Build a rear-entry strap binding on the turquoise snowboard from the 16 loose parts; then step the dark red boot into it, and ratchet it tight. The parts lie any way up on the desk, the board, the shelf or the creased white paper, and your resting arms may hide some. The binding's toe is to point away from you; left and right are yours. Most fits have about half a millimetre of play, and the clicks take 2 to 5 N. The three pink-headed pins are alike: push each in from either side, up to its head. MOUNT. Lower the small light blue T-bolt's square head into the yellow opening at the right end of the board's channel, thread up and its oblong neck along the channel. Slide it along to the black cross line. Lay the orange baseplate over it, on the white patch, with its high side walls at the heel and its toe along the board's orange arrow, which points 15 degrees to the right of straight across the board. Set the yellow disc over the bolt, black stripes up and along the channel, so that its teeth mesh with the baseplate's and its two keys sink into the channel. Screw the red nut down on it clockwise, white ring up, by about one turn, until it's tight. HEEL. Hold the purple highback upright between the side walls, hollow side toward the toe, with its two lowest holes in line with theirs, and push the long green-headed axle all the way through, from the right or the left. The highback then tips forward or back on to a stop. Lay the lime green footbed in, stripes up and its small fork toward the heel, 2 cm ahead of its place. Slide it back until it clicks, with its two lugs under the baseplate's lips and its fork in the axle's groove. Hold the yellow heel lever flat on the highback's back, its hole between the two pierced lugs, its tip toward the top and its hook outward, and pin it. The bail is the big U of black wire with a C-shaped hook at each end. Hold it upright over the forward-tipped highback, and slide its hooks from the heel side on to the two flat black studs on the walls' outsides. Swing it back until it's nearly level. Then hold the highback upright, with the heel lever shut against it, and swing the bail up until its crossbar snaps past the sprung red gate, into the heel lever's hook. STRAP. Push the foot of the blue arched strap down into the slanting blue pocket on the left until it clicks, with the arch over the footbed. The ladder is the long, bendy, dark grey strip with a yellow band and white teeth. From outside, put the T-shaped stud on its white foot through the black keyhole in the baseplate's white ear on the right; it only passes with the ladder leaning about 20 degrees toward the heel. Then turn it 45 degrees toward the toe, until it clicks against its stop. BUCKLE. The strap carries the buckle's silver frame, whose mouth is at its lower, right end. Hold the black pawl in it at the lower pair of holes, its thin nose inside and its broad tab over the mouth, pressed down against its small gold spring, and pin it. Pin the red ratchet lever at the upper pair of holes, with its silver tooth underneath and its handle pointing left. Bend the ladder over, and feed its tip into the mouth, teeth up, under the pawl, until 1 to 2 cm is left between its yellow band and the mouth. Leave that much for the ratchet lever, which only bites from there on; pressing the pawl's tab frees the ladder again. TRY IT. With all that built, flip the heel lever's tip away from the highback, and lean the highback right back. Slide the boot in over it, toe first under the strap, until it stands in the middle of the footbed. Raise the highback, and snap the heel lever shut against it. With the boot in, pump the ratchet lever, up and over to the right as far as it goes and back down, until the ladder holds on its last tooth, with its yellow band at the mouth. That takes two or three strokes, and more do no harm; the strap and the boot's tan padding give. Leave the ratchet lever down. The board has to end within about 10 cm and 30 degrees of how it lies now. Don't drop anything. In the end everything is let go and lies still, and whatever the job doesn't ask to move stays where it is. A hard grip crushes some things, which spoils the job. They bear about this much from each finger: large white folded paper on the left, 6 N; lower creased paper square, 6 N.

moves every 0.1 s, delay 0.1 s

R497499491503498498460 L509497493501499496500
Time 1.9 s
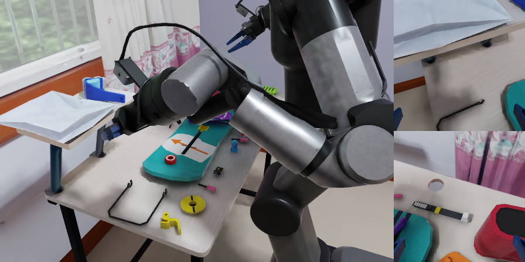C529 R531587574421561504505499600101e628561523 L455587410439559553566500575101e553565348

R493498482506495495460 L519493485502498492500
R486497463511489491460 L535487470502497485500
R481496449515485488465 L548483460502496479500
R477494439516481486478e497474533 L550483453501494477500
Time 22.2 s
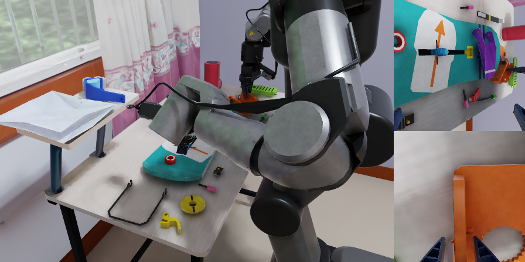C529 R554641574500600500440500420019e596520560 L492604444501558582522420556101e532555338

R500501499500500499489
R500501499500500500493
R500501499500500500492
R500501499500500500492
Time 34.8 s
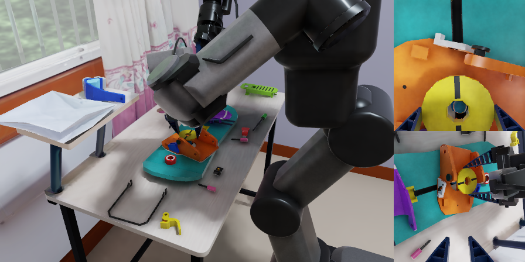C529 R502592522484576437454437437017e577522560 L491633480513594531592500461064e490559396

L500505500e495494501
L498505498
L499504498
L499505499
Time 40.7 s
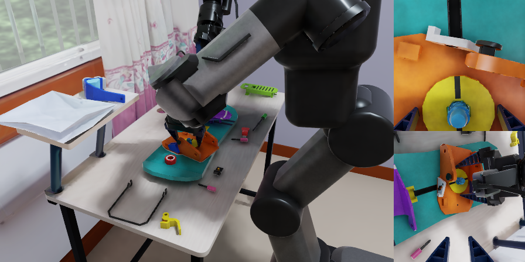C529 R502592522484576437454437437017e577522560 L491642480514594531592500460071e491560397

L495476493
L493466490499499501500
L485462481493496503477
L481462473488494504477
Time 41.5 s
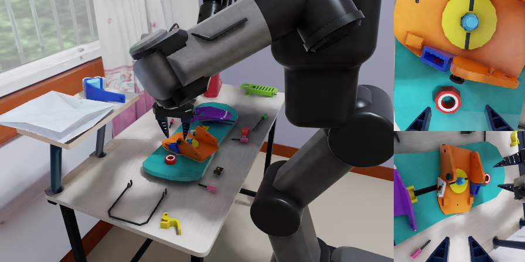C529 R502592522484576437454437437017e577522560 L482625463505599509596498473049e482547394

L493510492495498502500
L498503498
hold
hold
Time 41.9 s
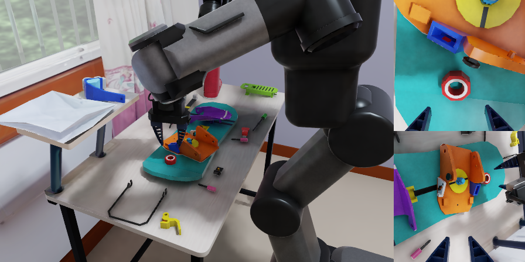C529 R502592522484576437454437437017e577522560 L478629458500600500597500478049e481546397

hold
L499510499
L498520498
L500527497
L500529498e501502506
L500522498e499497506
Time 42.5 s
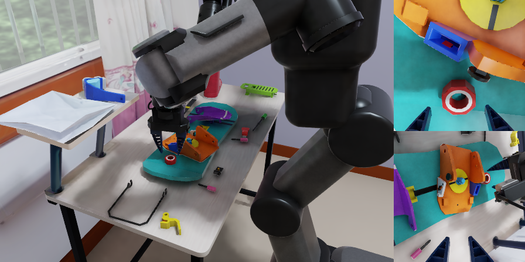C529 R502592522484576437454437437017e577522560 L477636457500600500597500477049e482548397

L498513498
L500505500500500500460
L501502500500500500460
L500500500500500500467
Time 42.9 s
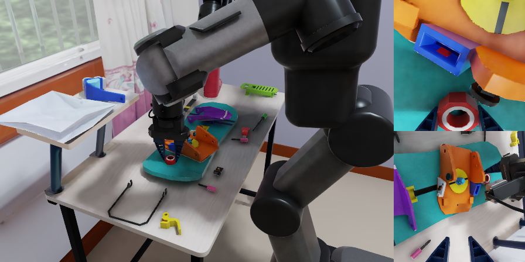C529 R502592522484576437454437437017e577522560 L477642457500600500597500478034e482548399

L500500500500500500468
L500500500500500500468
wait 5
L500496500
L500492500
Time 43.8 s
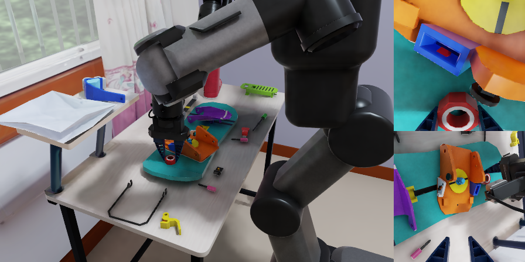C529 R502592522484576437454437437017e577522560 L477642457500600500597500477034e482547399

L499478501500494500490
L499466501500488500490
L503462511501478500490e489475502
L508463518501468501490e490475510
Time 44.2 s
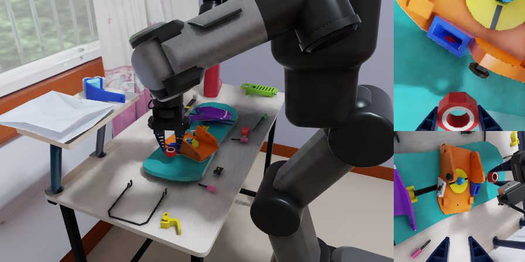C529 R502592522484576437454437437017e577522560 L479633457501600499600499493034e480544399

L515474532500465502490
L524486543500463501490
L526500545501467500490
L521510539501470500490e511502536
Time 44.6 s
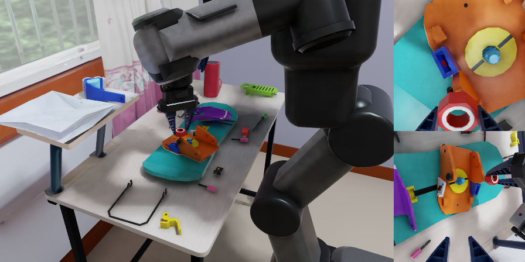C529 R502592522484576437454437437017e577522560 L486625471500600499589500546034e481540409

L513518523500481500490e508500524
L505522510500492501490
L501519502500495500490
L501513500
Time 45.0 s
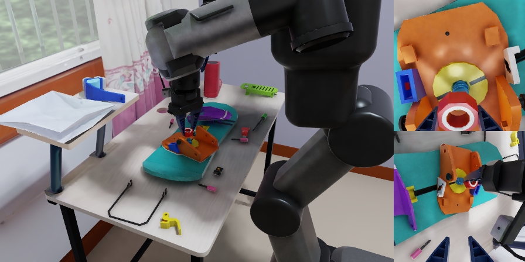C529 R502592522484576437454437437017e577522560 L491631480500600500575500566034e484542418

L499506500
Le499496502
Le498495502
L498499499
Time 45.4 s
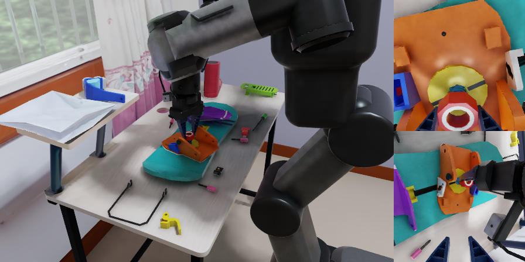C529 R502592522484576437454437437017e577522560 L492634480501600500574499567034e485543419

L498499499
hold
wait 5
L501502500
L502503501
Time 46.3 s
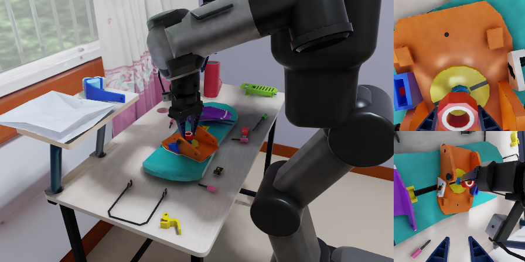C529 R502592522484576437454437437017e577522560 L491634479500600500574500567034e485543419

L502505500
L501506500
L500506499e501497505
L501504500e500495505
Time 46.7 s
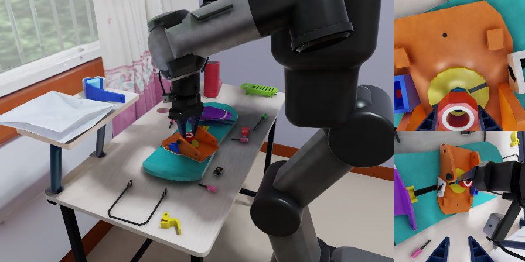C529 R502592522484576437454437437017e577522560 L492635480500600500574500567034e485543419

L499503500
L499505500
L501504500
L500500500
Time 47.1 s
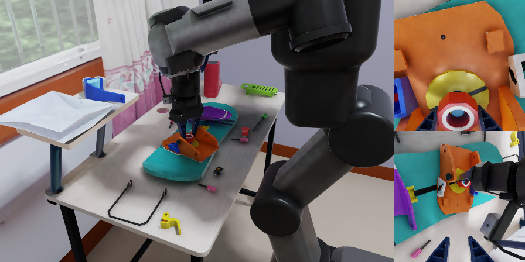C529 R502592522484576437454437437017e577522560 L492637480500600500574500567034e485542421

L500500500
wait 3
L500501500500522500490
L500502500500544500490
L500503500500549500490
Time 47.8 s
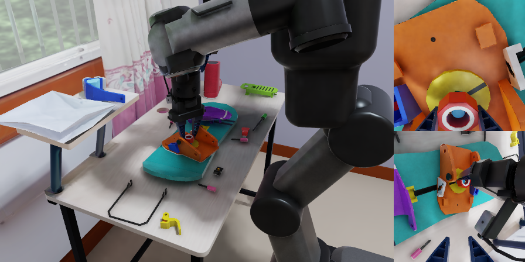C529 R502592522484576437454437437017e577522560 L492637480500600500583499555034e485542421

L500504500500549500490
L501503501500549500490
L501502500500550500490
L501500500501549500490
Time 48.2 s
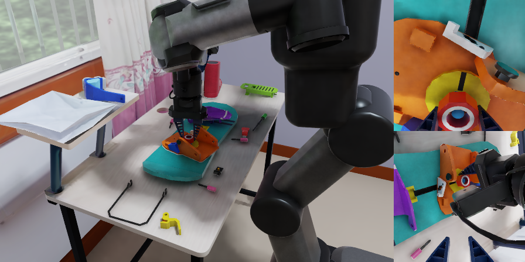C529 R502592522484576437454437437017e577522560 L491637480501600500596499472034e485539423

L501499500501549500490
L501499499500549500490
L501499500500550500490
L501501499500550500490
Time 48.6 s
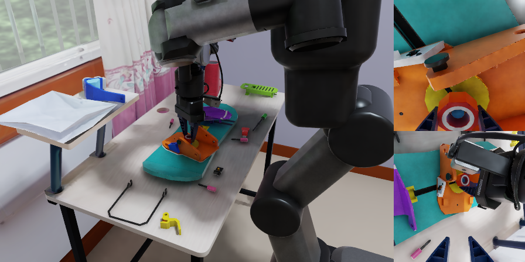C529 R502592522484576437454437437017e577522560 L492637480501600500549500413034e485537424

L501503499500549500490e500504496
L501504499500549500490e500506496
L501503499500548500490
L501502499500549500490
